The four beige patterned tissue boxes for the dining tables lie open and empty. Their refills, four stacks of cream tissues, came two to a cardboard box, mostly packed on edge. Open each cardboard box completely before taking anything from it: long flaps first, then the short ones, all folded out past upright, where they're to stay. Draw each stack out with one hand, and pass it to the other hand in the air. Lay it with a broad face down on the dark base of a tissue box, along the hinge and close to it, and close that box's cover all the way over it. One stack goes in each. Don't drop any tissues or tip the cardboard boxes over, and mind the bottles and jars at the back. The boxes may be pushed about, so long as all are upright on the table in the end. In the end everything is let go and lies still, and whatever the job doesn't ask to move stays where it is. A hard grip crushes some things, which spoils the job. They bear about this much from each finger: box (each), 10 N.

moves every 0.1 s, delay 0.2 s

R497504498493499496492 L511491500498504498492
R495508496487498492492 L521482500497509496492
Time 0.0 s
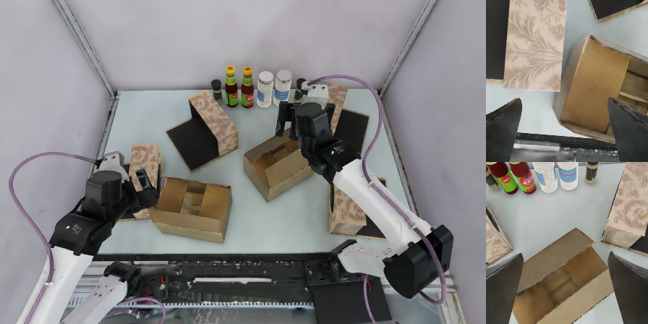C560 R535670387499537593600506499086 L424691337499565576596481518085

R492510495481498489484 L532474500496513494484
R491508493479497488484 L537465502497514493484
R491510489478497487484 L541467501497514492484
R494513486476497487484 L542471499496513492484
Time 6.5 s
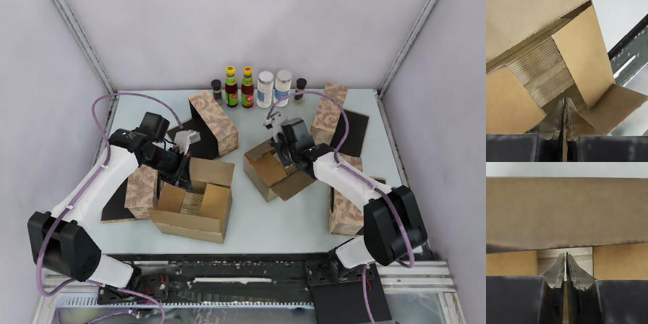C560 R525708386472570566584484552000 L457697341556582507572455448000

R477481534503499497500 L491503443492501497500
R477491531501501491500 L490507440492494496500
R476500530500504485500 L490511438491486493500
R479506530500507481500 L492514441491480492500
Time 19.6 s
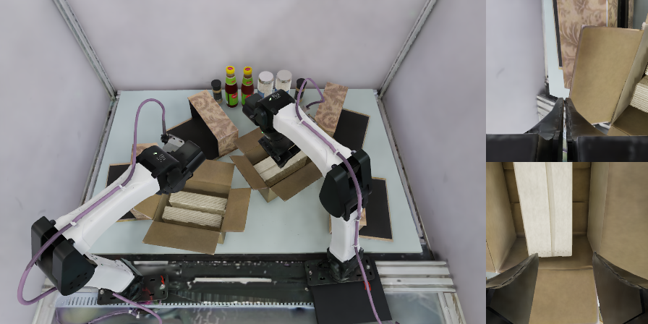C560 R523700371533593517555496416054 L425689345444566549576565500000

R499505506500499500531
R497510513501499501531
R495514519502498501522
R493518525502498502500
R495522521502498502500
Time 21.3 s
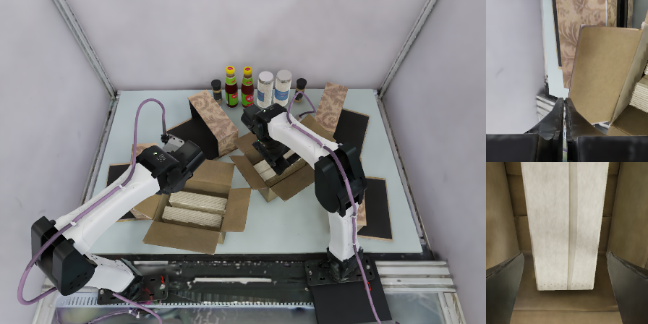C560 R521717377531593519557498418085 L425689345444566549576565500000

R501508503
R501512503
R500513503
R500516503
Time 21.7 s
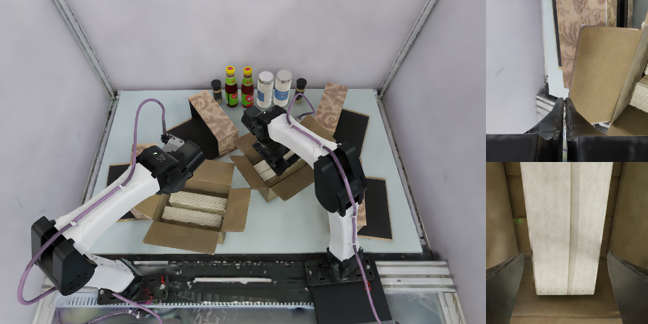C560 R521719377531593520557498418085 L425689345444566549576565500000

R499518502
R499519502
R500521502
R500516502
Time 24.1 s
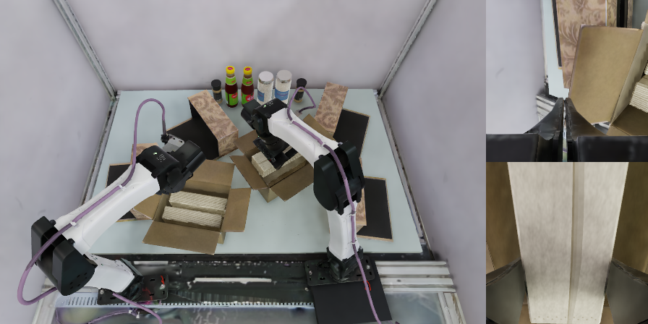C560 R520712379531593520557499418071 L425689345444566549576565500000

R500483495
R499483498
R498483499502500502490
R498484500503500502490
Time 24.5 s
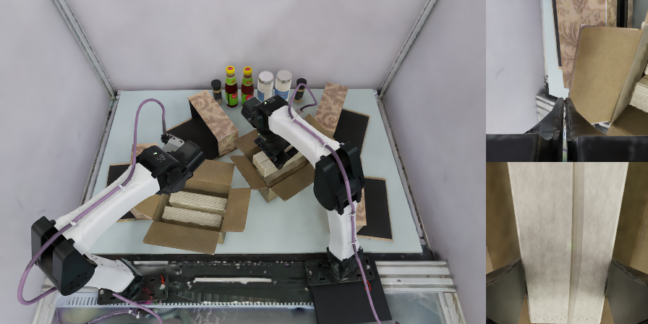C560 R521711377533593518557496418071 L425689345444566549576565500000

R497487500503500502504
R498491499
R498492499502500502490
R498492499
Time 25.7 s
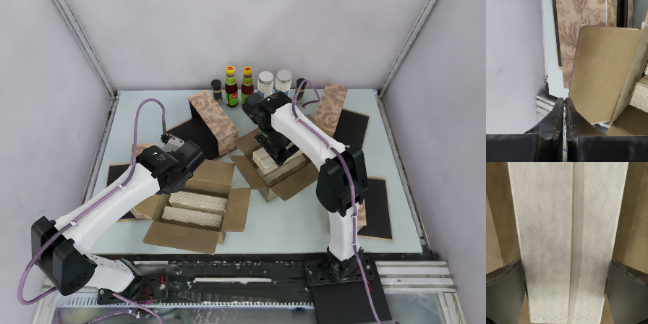C560 R521706377531593520557499418071 L425689345444566549576565500000

R500504500499500500504
R500504500
R500504500500500499490
R494491500503498506490 L501500505500499492540
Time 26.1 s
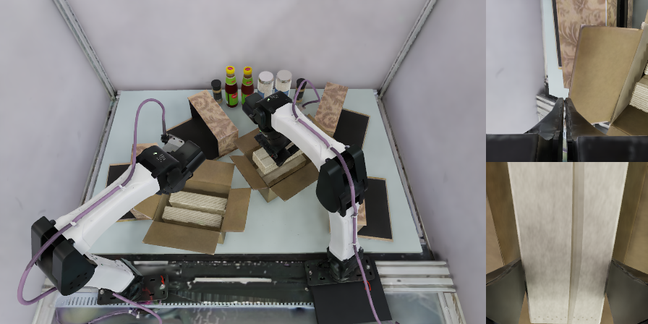C560 R521706377530593520557499418071 L425689345444566549576565500000

R490477501506495513504 L502500511499498484540
R481466500509493519500 L503499517499497477540
R473456499513492523490 L506496522501497471540
R467455500514491525490 L510493524503499469540
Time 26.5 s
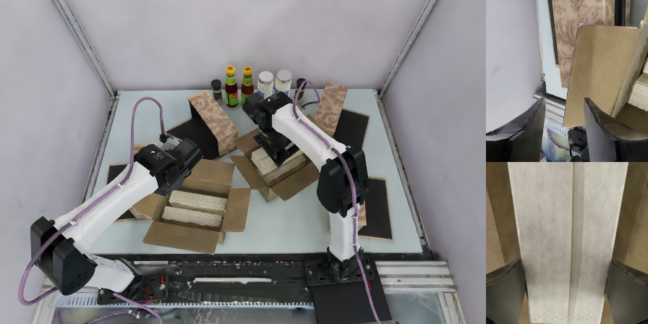C560 R519704377523595522558505419071 L424691346447572545581559500041

R462462500513490525504 L513493524503500468530
R456469502513490525500 L514492524503501468508
R450472502513489525490 L515492525503501468500
R446471503514489526490 L516491526503501467500
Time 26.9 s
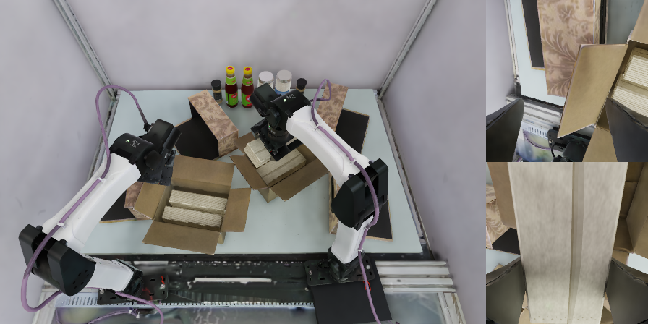C560 R512692376501594534558527423071 L424690351466584541593535505084

R443468504516489528504 L516491527503501467500
R442466506517490530500 L517491528503501467500
R440465507518491531490 L517493529503501468500
R438465508518491532490 L518493529503501468500
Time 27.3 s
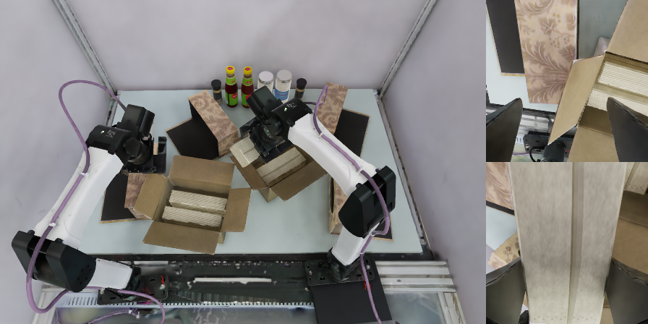C560 R500688374480589540558544432071 L424689356489591541599508510084

R435464509519491533504 L517491529503501468500
R434464509519491534500 L517488530504501468500
R433461509520491535490 L516487530505501467500
R433460508521491536490 L516487530505501467500
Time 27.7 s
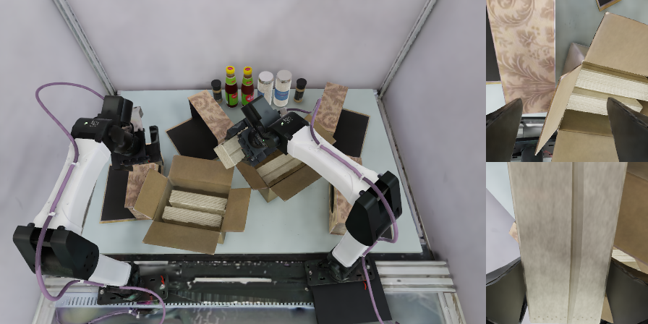C560 R486688373460579546552561440071 L425689361511592539597482515084

R433458508522491537504 L516486530505500467500
R433459507523490538500 L516484531506500467500
R433460507523490539490 L515483531506499466500
R434467508523490539490 L514482530506499466500
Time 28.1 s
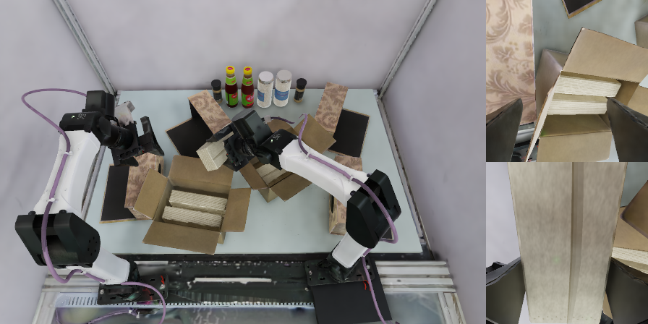C560 R472689372441564550540577450071 L427689367534586538589457518084

R435475507522490538504 L513481531506499466500
R440481504521490538500 L513480531506499466500
R444479502522490539490 L512479530506499466500
R459467500520491534490 L511479530506498466500
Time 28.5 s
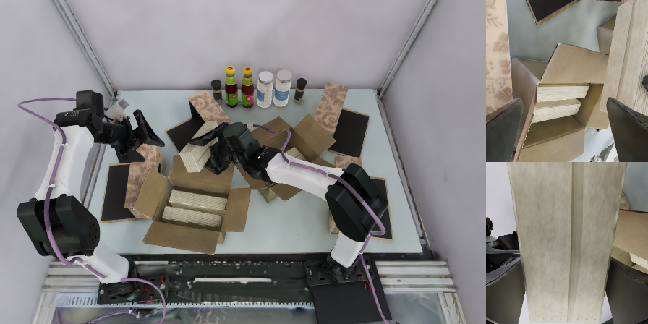C560 R456694374426543552524589460071 L429689373554574540573435522084

R474455499518493528504 L510480529506498466500
R486446497516495523500 L509483527505498465500
R490443498515496520490 L508487524504499465500
R492452496512496516490 L507493522503499465500
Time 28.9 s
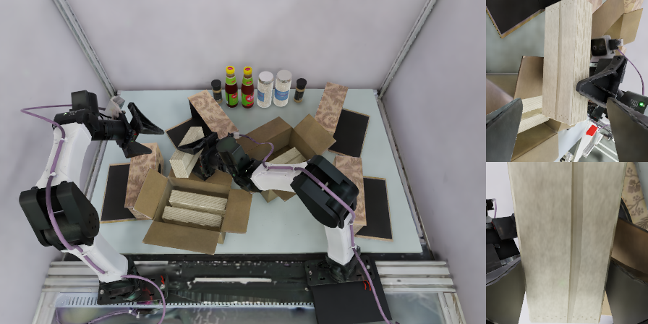C560 R448698374419528551512594467071 L430686381570556544552418523084

R493459496510496514504 L506494522503499465500
R494463496509497512500 L504496518504499465500
R495466497509498511490 L502496514505500467500
R496470498508498510490 L500493509506501474500
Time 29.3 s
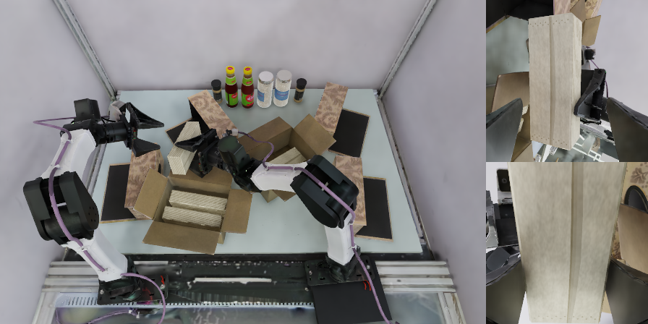C560 R447694374416521551507595471071 L432689387580536548524407528084

R498474499507499508504 L502486506508503483500
R499480500505500506500 L504481502509504490500
R500486501504501504490 L507483498508504494500
R500490501502501502490 L510489494506504496500
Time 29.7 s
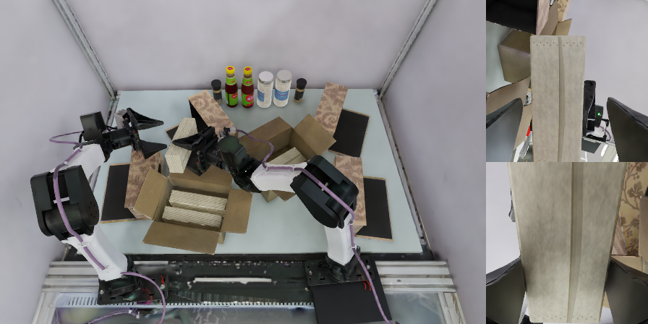C560 R446689374414514550501597475071 L433690390584519551505404528084

R501494501501501501504 L512492492504505497500
R501496501 L513491492505505498500
R501497501500501500490 L511490493505504498500
R501497501 L508491493505504498500
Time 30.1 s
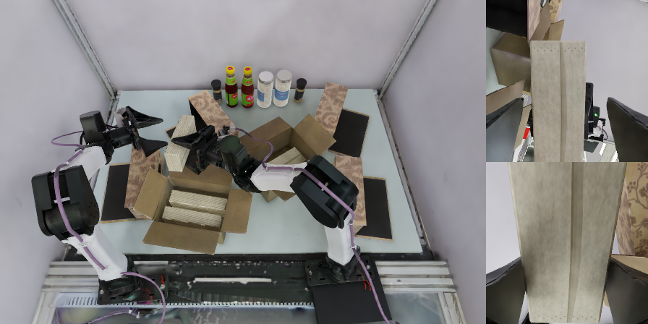C560 R446688373414511550499597477071 L434689390584517551503404527084

R501498501500500500504 L505491493505503498500
L504490494505503499500
R500501501500500499490 L504490493505503499500
L504490493505503499500
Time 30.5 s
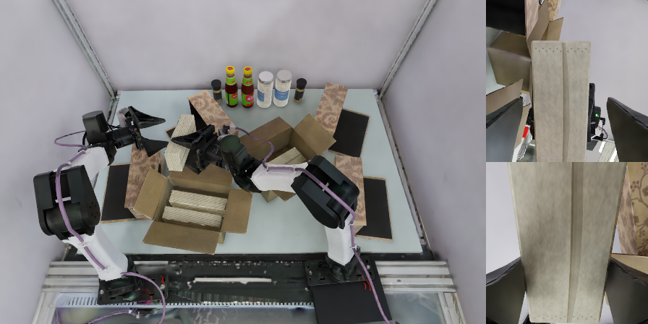C560 R446686373414510550499597477071 L435690390584516551503404527084

R500501501500500499504 L504490493504503499500
L503491494504503499500
R500501501500500499490 L503493496503503500500
L501497498
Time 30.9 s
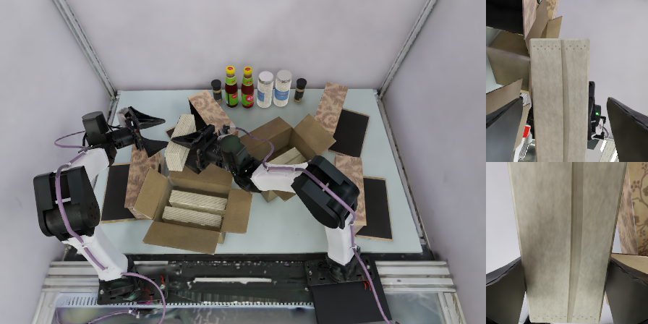C560 R446686373414510550499597477071 L436688389585515551502403524084

R500501501500500500504
hold
R500499501500500500490
hold
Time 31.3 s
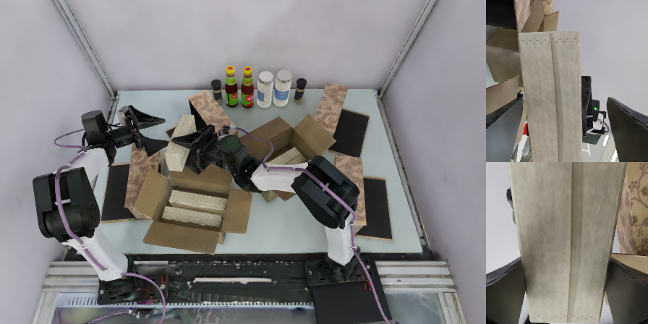C560 R446687373414511550499597477071 L436687388586513549502403522084

R500499500500500500504
hold
R499499500500500500490 L499499502
L499498502
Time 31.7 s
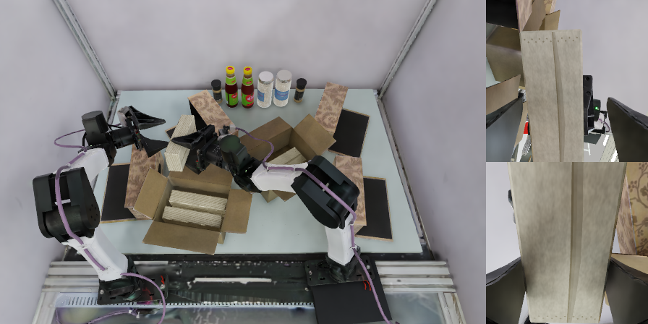C560 R446687373414511550499597477071 L436687388586514549503403523084

R500499500501500500504 L499498503
L499499502
R500501500500500500490
hold
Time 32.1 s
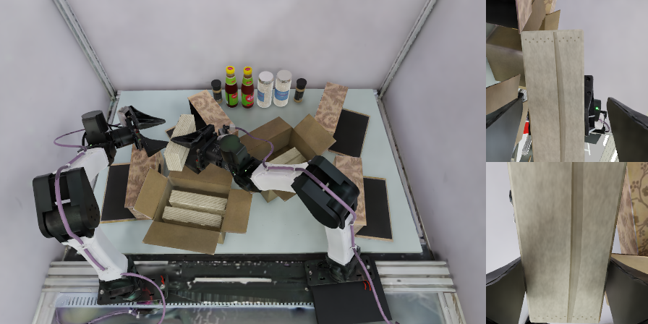C560 R446687373414511550499597477071 L436687388586514549503403523084

R500501500500500500504
L503507498
R500501500500500500490 L505513495
L509513494
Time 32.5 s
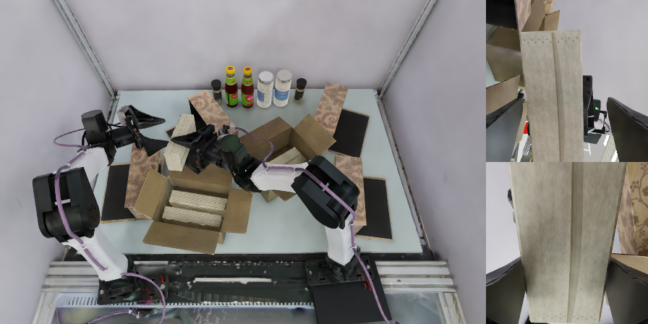C560 R446687373414511550499597477071 L436687388586514549503403522084

R500501500500500500504 L513514494
L511509496
R500501500500500500490 L506506498
L502505499
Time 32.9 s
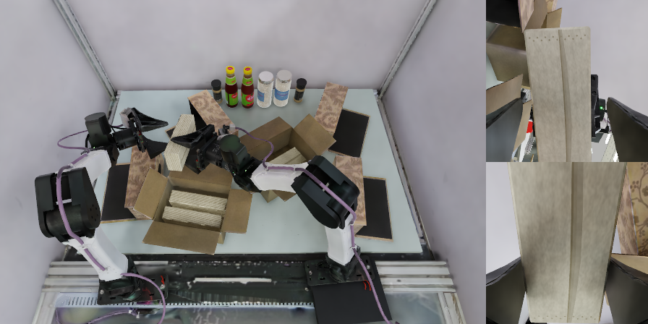C560 R446687373414511550499597477071 L439689387587514547504402521084

R500501500500500500504 L500505498498497499500
L500506498498498499500
R500501500500500500490 L500506498497498499500
L504503498
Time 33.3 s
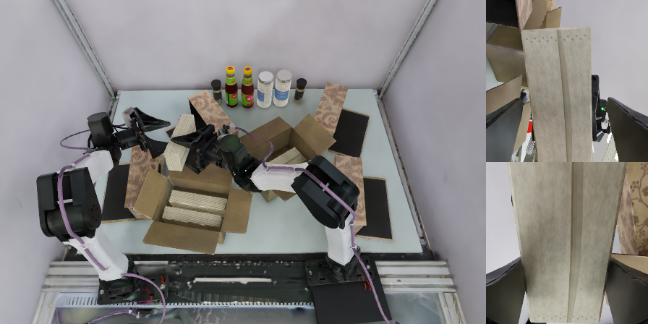C560 R446687373414511550499597477071 L440689387587513548503402521084

R500501500500500500504 L508501499
L512500498
R500500500500500500490 L516498498
L516497497
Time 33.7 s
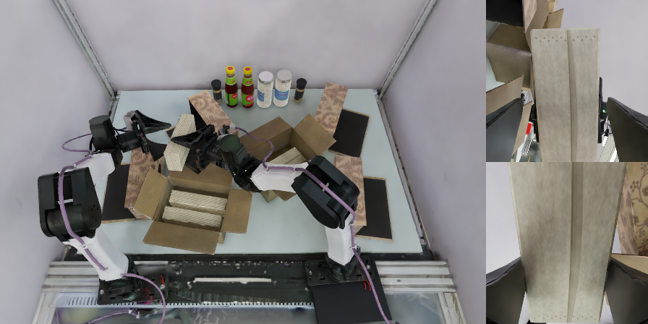C560 R446687373414511550499597477071 L441691387586514549502403524084

R500500500500500500504 L514496498
L512496499
R500501500500500500490 L507497500
L507497500
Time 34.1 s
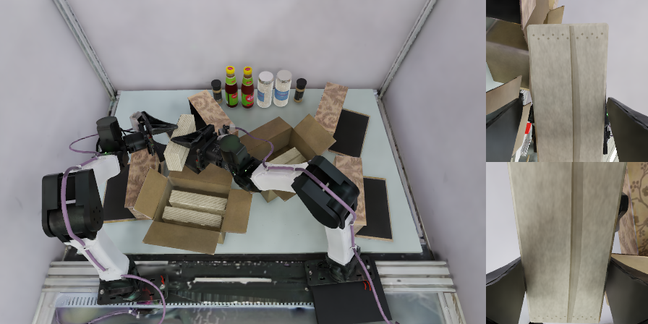C560 R446687373414511550499597477071 L446691386587514548502403524084

R500501500500500500504 L507498499
L509498498
R500500500500500500490 L511497498
L507497499
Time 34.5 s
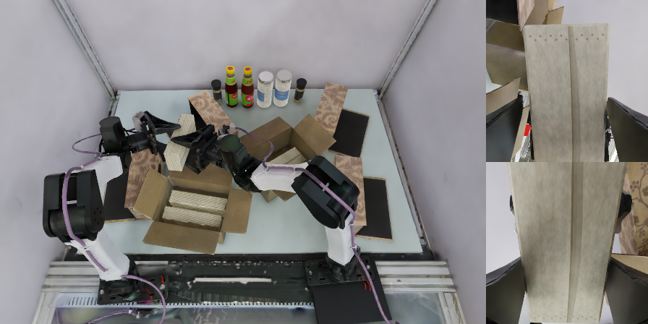C560 R446687373414511550499597477071 L448691386586514548502403524084

R500500500500500500504 L504497500
L501497500502499501492
R500501500500500500490 L500498499501499501492
L500498499501499500484
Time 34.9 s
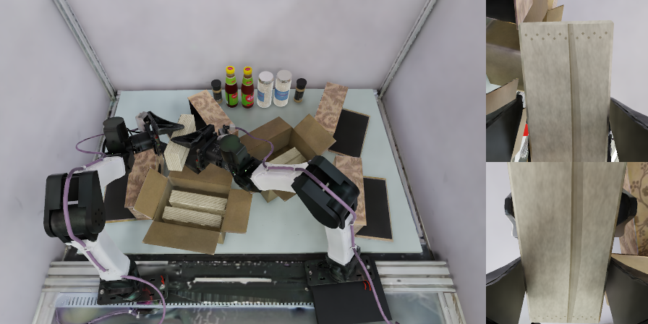C560 R446687373414511550499597477071 L450691386586514549502403524083

R500500500500500500504 L501499499501500500486
L501499499501500500489
R500500500500500500490 L501501499500500500493
L501501499500500500493
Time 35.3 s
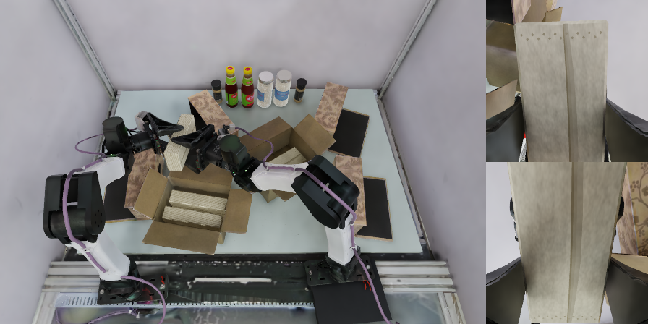C560 R446687373414511550499597477071 L450690386586514549502403523071

R500500500500500500504 L501501499500500500493
hold
R500500500500500500490
hold
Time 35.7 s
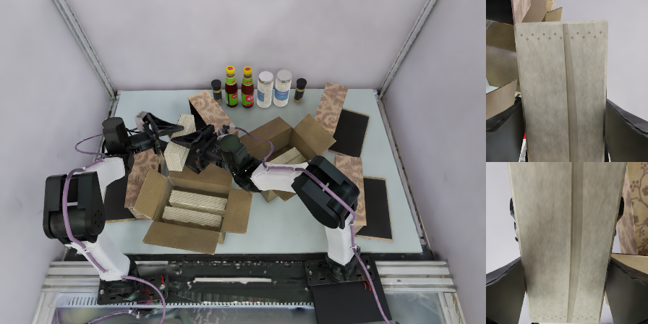C560 R446687373414511550499597477071 L450690386586514550502403523071

R500500500500500500504
R500500500500500500516
R500500500500500500515
R500501501500500500513
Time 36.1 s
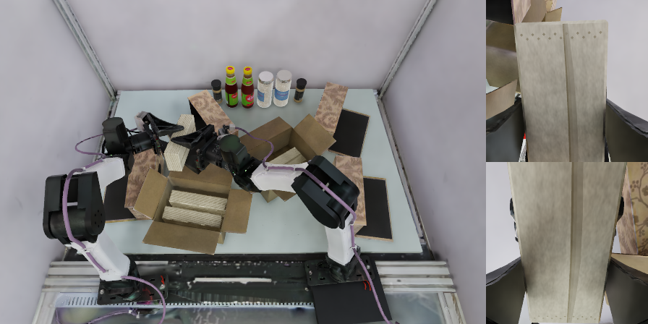C560 R446687373414511550499597477072 L450690386586514550502403523071

R501504500 L500498500
R501504500 L500497500
R500504500 L500497500
R515504497 L500497500
R530505495 L500497500
R542505492 L500497500
R544497496495503492500 L486491500502500508490
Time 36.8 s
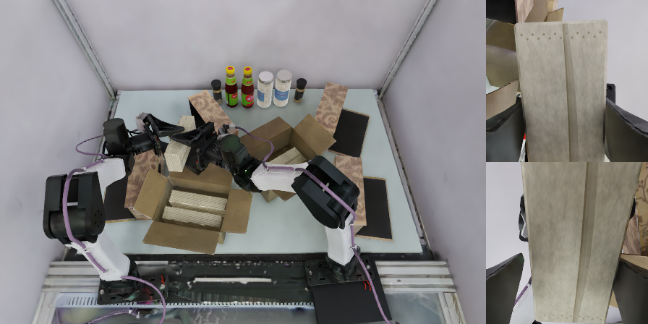C560 R447686372414509550498598478085 L450691385586514549503403524071

R538489500491505485500 L472484499503499515490
R538486502487507479500 L459480498505499522490
R541490504485508475500 L450480495506498525490
R544516506480508469500 L450488489503499527490
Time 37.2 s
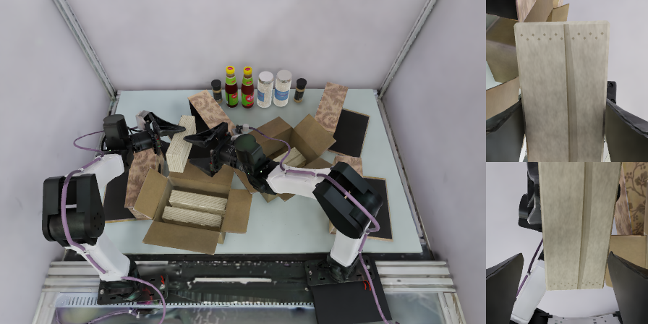C560 R459676370415513551501597477085 L447687385585521549512403521070

R545547506474509463500 L454497483500500527490
R548565504470509460500 L455503479498501527490
R538566500474507466500 L468505481497501519490
R541558496476506468500 L466505482498501519490
